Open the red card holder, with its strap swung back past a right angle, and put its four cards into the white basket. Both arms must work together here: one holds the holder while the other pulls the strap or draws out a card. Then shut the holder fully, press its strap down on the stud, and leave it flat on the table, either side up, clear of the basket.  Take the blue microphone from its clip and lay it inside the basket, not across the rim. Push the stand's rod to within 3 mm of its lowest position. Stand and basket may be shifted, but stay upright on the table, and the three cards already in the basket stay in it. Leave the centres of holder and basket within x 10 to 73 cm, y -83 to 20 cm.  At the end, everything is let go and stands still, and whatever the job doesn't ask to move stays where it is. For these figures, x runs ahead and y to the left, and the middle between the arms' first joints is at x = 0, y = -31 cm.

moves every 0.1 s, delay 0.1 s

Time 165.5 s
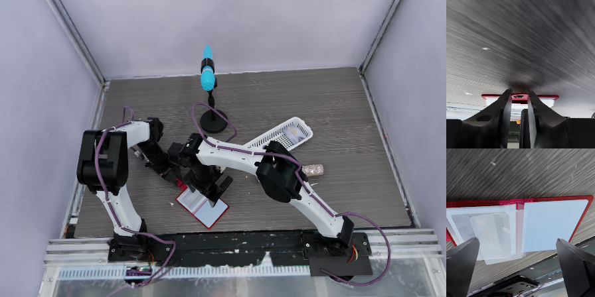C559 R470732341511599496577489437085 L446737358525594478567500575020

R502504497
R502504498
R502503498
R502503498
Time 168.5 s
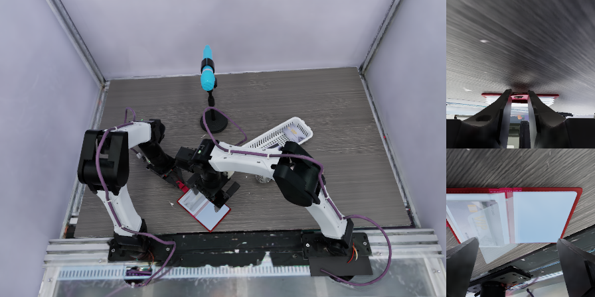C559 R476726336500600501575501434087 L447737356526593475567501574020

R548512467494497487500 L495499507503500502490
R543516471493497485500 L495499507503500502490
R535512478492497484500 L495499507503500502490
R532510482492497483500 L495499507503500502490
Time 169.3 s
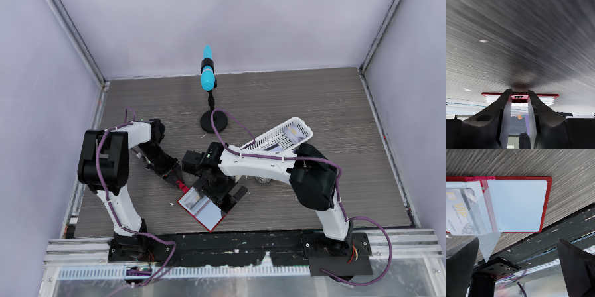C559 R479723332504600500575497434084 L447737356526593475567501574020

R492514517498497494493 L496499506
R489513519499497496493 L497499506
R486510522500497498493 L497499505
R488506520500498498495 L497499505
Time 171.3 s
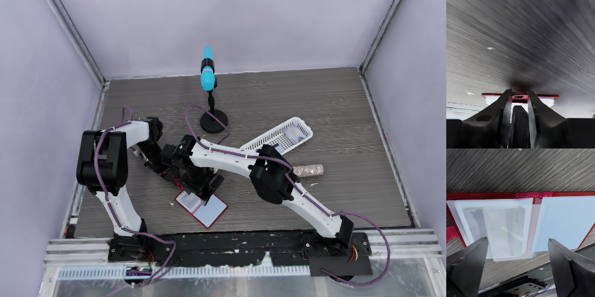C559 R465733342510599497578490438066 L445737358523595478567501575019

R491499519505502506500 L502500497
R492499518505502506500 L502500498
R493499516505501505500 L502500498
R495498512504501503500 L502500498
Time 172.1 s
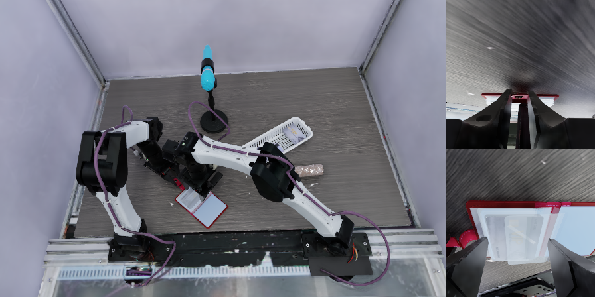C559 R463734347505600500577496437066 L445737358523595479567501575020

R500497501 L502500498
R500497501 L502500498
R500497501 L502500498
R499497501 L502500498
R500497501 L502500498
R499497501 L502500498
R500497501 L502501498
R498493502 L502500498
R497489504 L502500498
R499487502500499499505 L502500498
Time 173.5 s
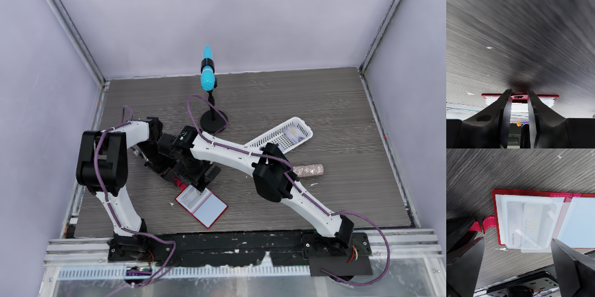C559 R461727350504600506577500437081 L445737358523595479567501574020

R516511480487499491505 L501500498
R513513481489499494500 L501500498
R509514482490499496500 L501500498
R508515483491499497500 L501501498
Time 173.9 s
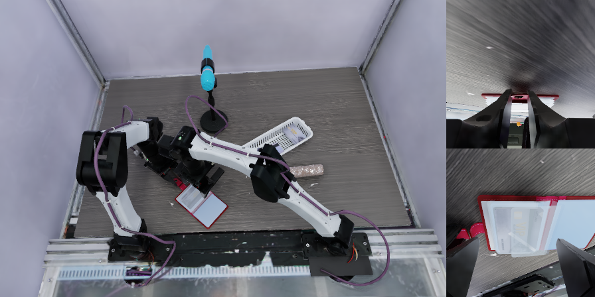C559 R465730348512599502577492437085 L445737358523595479567501574020

R505510484492499499500 L501501498
R504505484493500501500 L501500498
R504500483493500503500 L501500498
R506498481493500503500 L501500498
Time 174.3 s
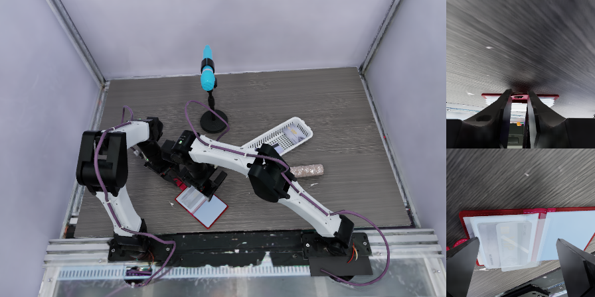C559 R467733347514599501577490437085 L445737358523595479567501574020

R507498479493500502500 L501500498
R507498480492500501500 L501500498
R507498479492500500500 L501500498
R508498479492500500500 L501500498
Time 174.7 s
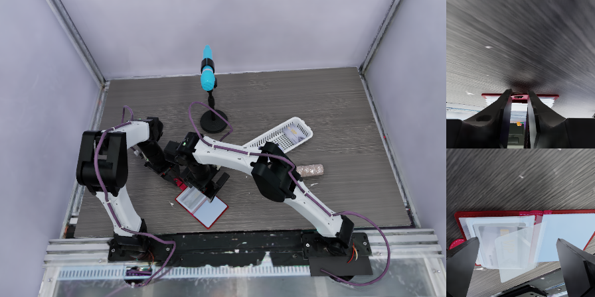C559 R468734346512599502577492437085 L445737358523595479567500574020

R508499478492499500500 L501501498
R510499477492500499500 L501501498
R510499477492500499500
R509499478492500499500
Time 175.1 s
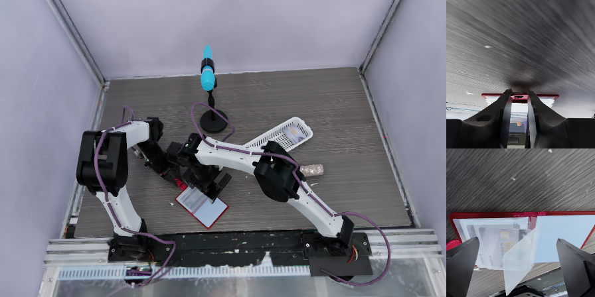C559 R470734346512599502577493437085 L445737358523595479567500574019

R507499480492500499500
R505499481492500499500
R504499482492500499500
R504499482492500499500
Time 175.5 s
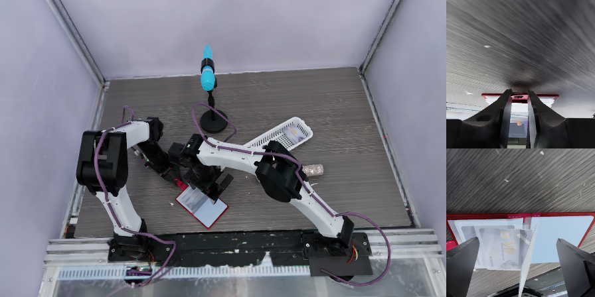C559 R471734345512599502577492437085 L445737358523595479567500574020

R504499482492500499500
R503499482492500499500
R503499484493500499500
R503499487494500499500
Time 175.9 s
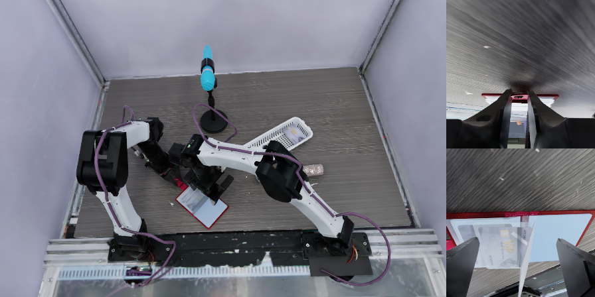C559 R471734344512599500577491436085 L445737358524595478567500574019

R503499488495499499500
R503499489495499499500
R503500491496498499500 L498500501
R503500493497498499500 L497500501
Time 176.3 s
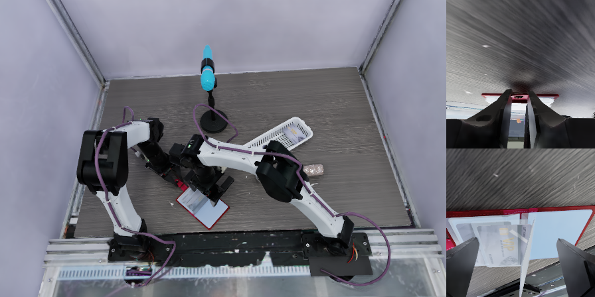C559 R471733343511599498576490436086 L446737357525594477567500574020

R502500494 L497500502
R502500495 L497500502
R502500495 L497500502
R502500495 L497500502
R502500496 L497500502
R502500496 L497500502
R502500496 L498499502
R502500496 L498499502
R502500496 L498499502
R502500496 L498499502
R502500496 L498499502
R502500496 L498499502
R502500496 L499500502
R499499498 L499499502
R497498501 L499500503
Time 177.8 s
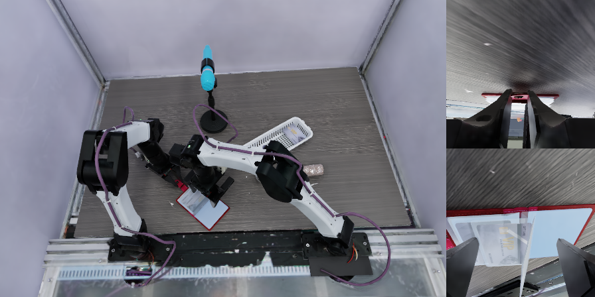C559 R471733342511599497576489436086 L446737357525594476567501574020

R494497504 L499500503
R491497508 L499500504
R489502513 L500500504
R487507520503502499500 L500500504
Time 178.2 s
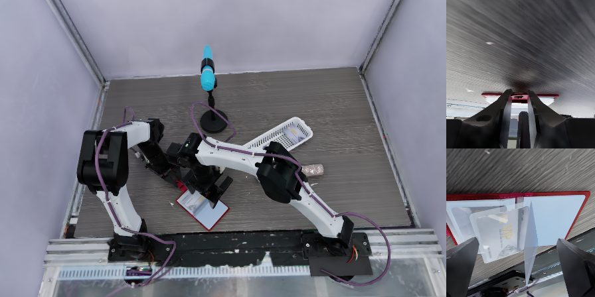C559 R470729339512599492578486440086 L446737356525594476567502574020

R487504524505503500500 L500500504
R487499525506503501500 L500500504
R488493526507503502500 L500500504
R489489526508503503500 L500500503
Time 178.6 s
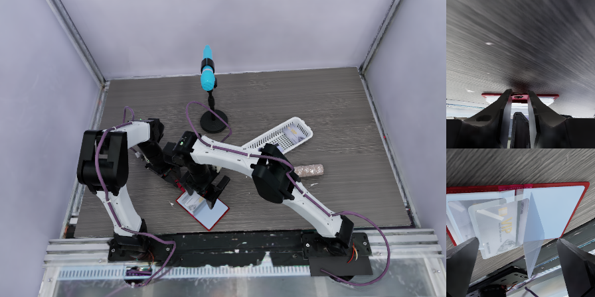C559 R469728338515598488578481441086 L446737357525594476567501574020

R490495527508504503500
R491502527509504502500
R491508527509504502500
R489510528509504503500
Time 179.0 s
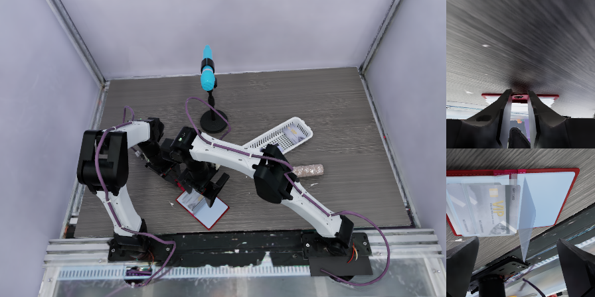C559 R469724338516598487578480441086 L446737358524594477567501574020

R488510529510504504500
R487510529510504504500
R488509528510504504500
R488507524509503504500
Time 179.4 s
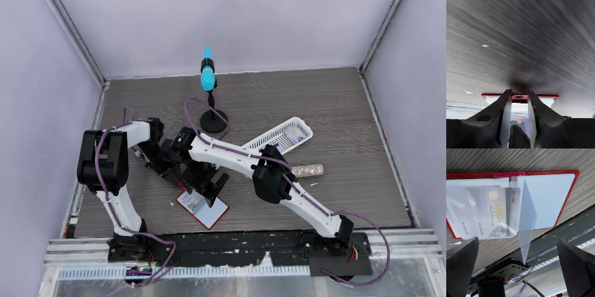C559 R468725339516598489579481441086 L446737358524594477567501574020

R492504519507503504500
R495500515505503503500
R498499509503502502500
R500499503
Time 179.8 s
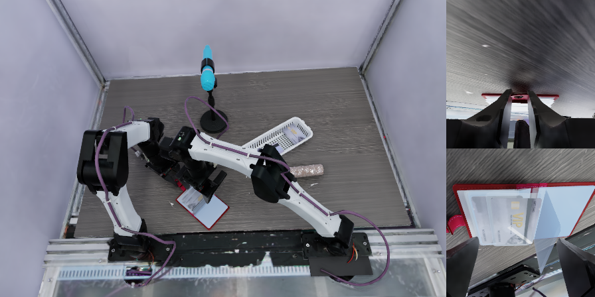C559 R466727344513599495578487438086 L446737358524594477567501574020

R500498499
R501498497
R502498496
R502498496
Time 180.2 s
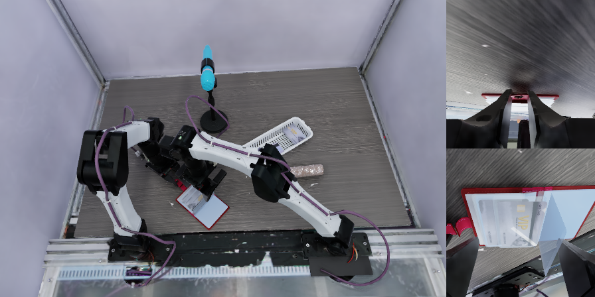C559 R466727345513599496577487438086 L446737358524594477567501574020

R502498496
R501498497
R501497497
R500497498
R499497498
R499497498
R499497498
R499497498
R499497499
R499497499
R506496493
R513496487500501501500
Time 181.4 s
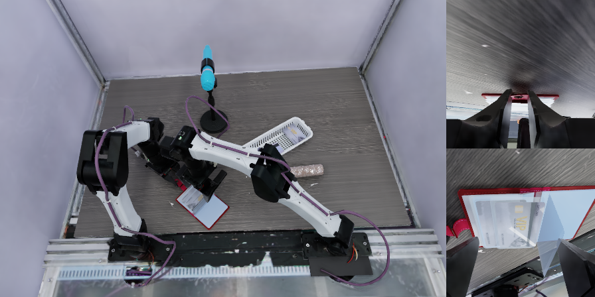C559 R467728344513599495577486438086 L446737358524594477567501574020

R520495481
R518492481502502503500
R516495479502502504500
R516499478502503504500
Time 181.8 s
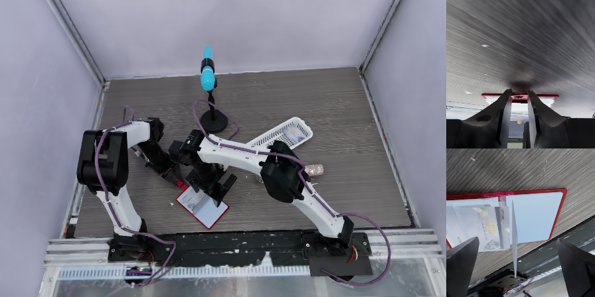C559 R477725338515599494577484438086 L446737358524594477567501574020

R518504477501502503500
R520507477501502503500
R517509479502502503500
R516511480502502503500
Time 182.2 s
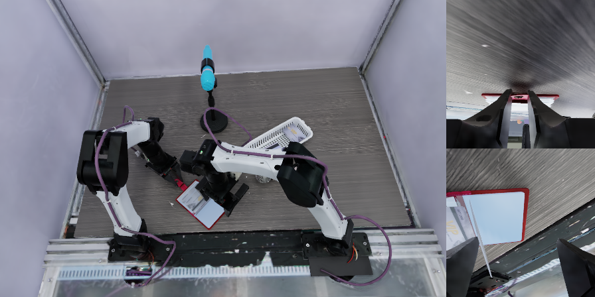C559 R486726329515599494576485437086 L446737358524594477567501574020

R508509487501502503500
R502508493501502503500
R493500502502502503500
R490494506502501503500
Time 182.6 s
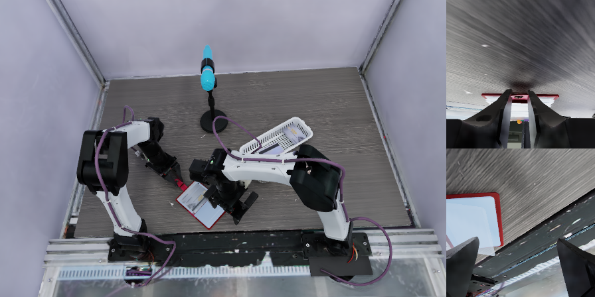C559 R490727326513599494576486436086 L446737358524594477567501574020

R486491510507501509486
R482489514512501517486
R481491517518500523476
R482495519522501527485
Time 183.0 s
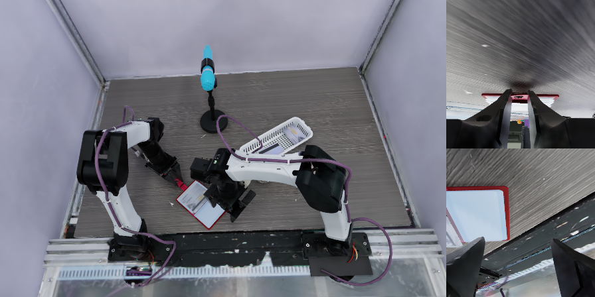C559 R488724327502600500577498436069 L446737358524594477567500574020

R477499520524501528478
R473501521524501529487
R469501522524501529482
R468500522524502529490
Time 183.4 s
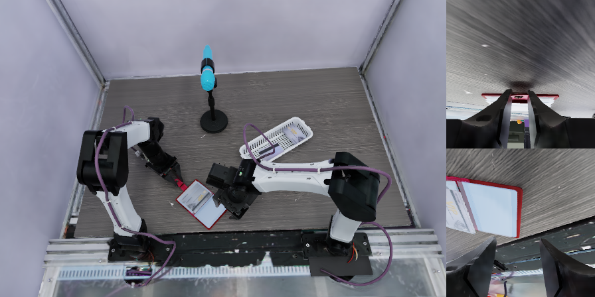C559 R488725328479596518574527439045 L446737358524594478567500574020

R468498520524502528486
R467495518524502528492
R468492517524502528487
R469490517523503527492
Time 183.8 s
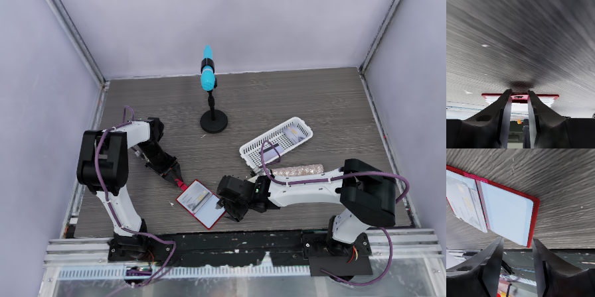C559 R485729329460585534567552447029 L446737358524594478567500574020

R470489518522503527489
R470487518521503526494
R471489517520503525492
R473493516519503522500
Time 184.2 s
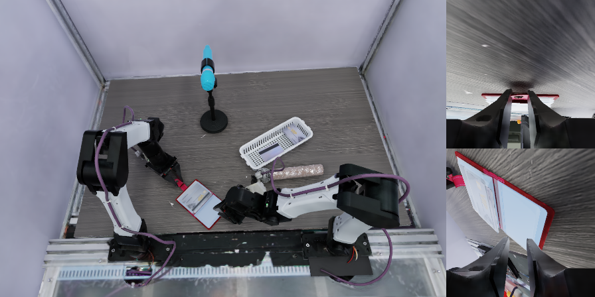C559 R481730331445570546554572456018 L446737358524594478567500574020

R476499516516502518500
R478501516514502514500
R480498516511502512500
R482497514508502509500
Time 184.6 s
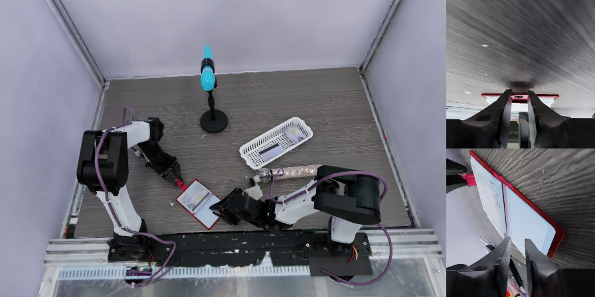C559 R477733333438559552545581463015 L446737358524594478567500574020

R488498511506502506500
R491498509505502504500
R493498508505502503500
R494500507505502502500
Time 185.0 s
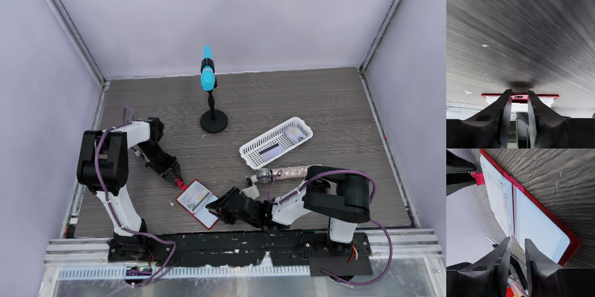C559 R475732333435555553542583464015 L446737358524594478567500574020

R495501507504502501500
R496502507504502501500
R496501506503501501500
R496498504503501502500
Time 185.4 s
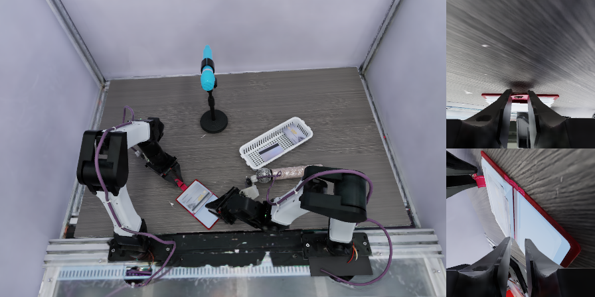C559 R475733334436554555541584466015 L446737358524594478567500574020

R497498503
R498498502
R498498501
R498498500
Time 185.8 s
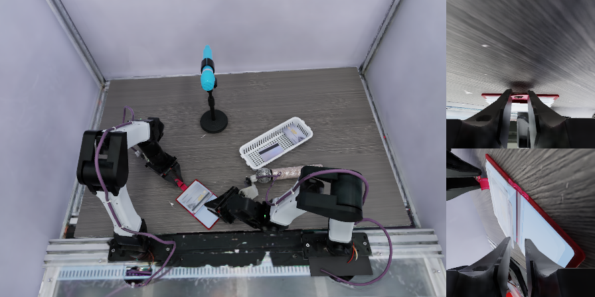C559 R474733335436552556541585467015 L446737358524594478567500574020

R498498500
R498499499
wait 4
R498501502
R496502504
R494503505
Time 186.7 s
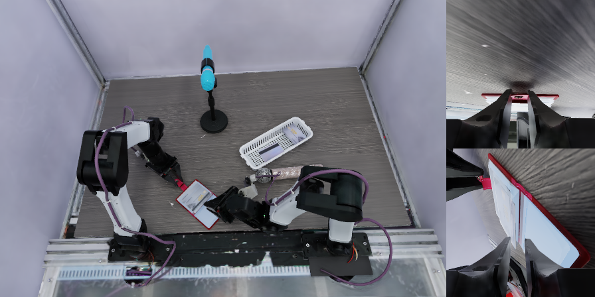C559 R473732335435552556540585467015 L446737358524594478567500574020

R494504505
R496503505
R497502506
R496502506
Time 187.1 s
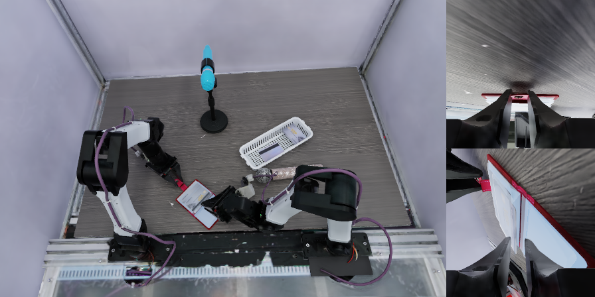C559 R471734336436552556540585467015 L446737358524594478567500574020

R497502505
R497501504
R499501502
hold
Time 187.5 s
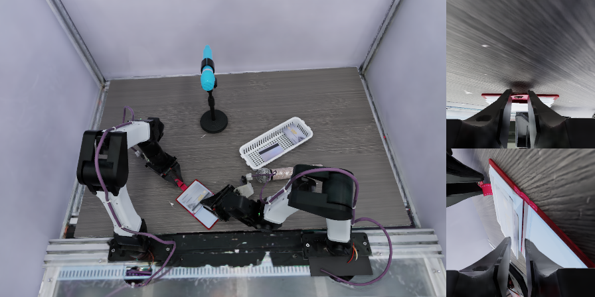C559 R471734338436552557540585467015 L446737358524594478567500574020

hold
hold
R500501500499498500495
R500501500499499500495
hold
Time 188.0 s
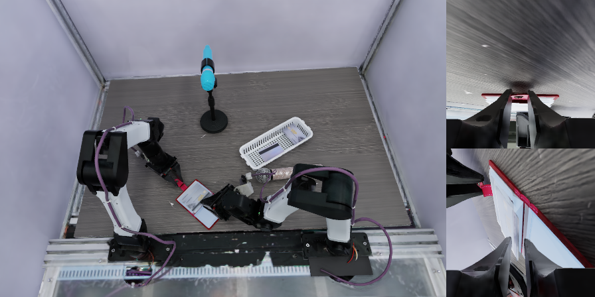C559 R471734338436552556540585467009 L446737358524594478567500574020

hold
hold
hold
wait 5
R500500500500500500495
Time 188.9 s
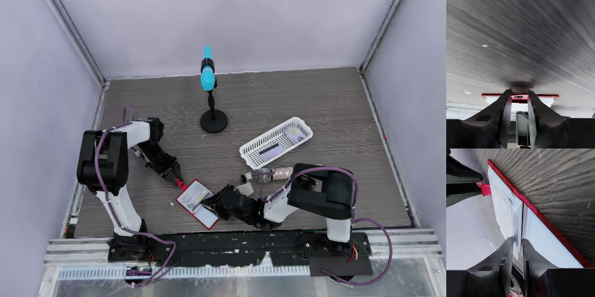C559 R470734338435552555541585467009 L446737358524594478567500574020

R500500500500500500495
R500500500500500500495
hold
hold
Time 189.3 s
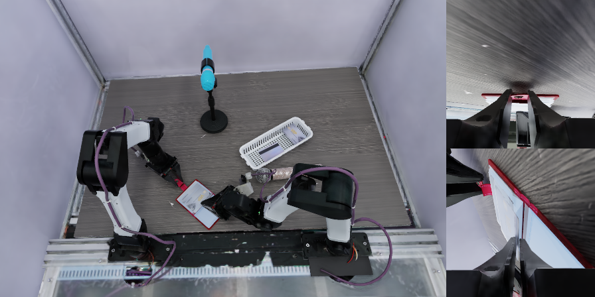C559 R470734338435552556540585467003 L446737358524594478567500574020

hold
R500501500500500499504
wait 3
R504500496
R508500493
R513499489
R519498486
R526496482
R529495478
R523497483
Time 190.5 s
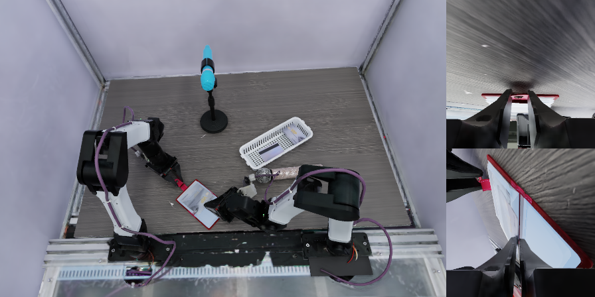C559 R475732334435552555540585467002 L446737358524594478567500574020

R522498486
R521498488
R522498486
R520499488
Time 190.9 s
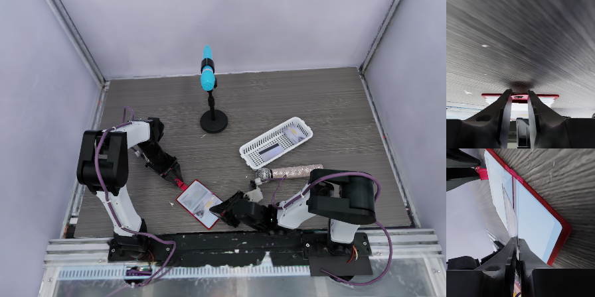C559 R479731330435552555541585468002 L446737358524594478567500574020

R517499491
R516500494
R516500494
R516498494
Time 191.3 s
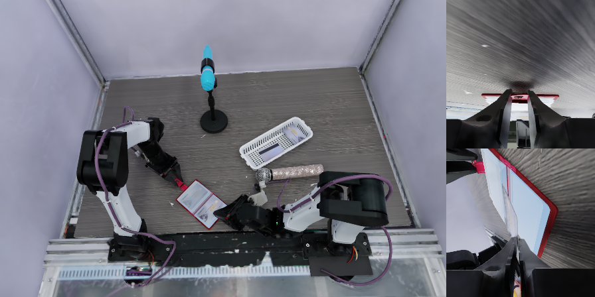C559 R482730328435553555541585467002 L446737358524594478567500574020

R516499493
R515499494
R513501496
R511502498
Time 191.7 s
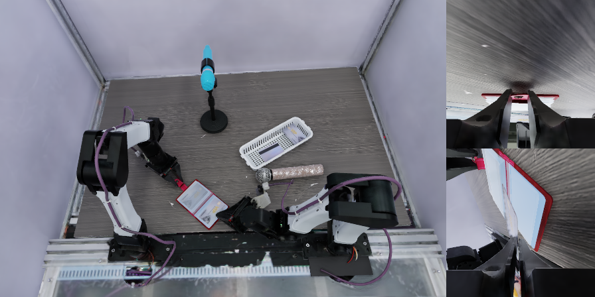C559 R484729326435552555541585468002 L446737358524594478567500574020

R510502499
R509502499
R508502499
R507501499
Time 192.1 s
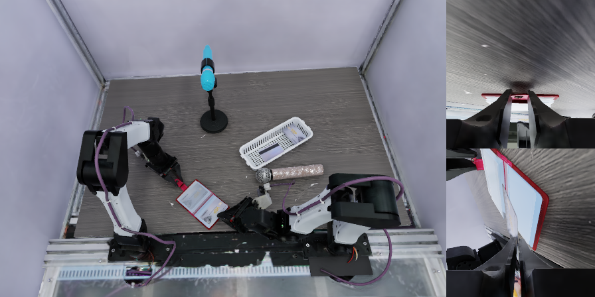C559 R485730325435553555541585467002 L446737358524594478567500574020

R504500500
hold
hold
hold
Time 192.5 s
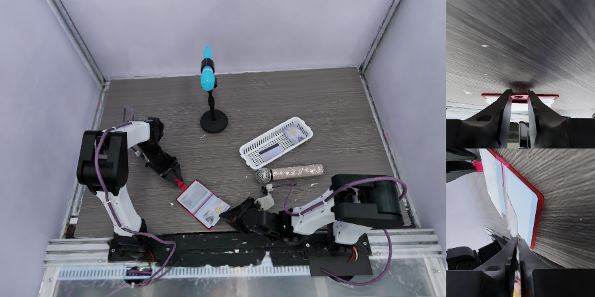C559 R486730326436552556541585467002 L446737358524594478567500574020

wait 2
R501491501499501499490
R502481502497502498499
R503470504495503497499
R501463507494504496499
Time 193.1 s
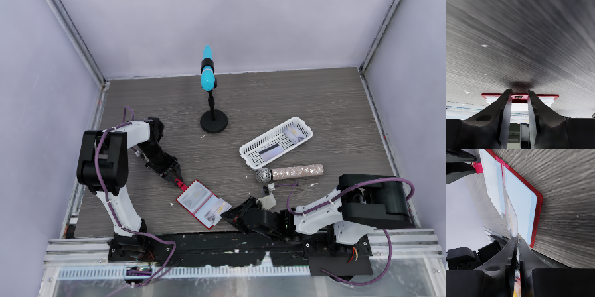C559 R487725326437554556541584465001 L446737358524594478567500574020

R503465508493505493500
R509473509492505490500
R523482521490506487500
R533487531488506486500
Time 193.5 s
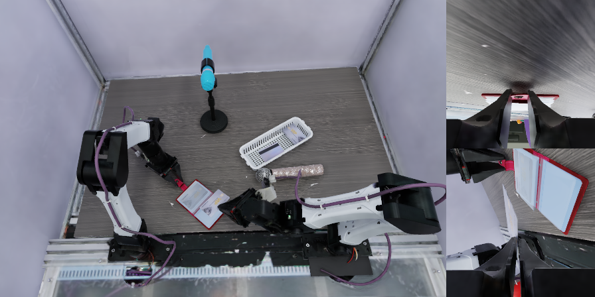C559 R487712329441557557540582460001 L446737358524594478567500574020

R543492544487506486500
R546496547486504487500
R547499545486501487500
R545499543485499488500
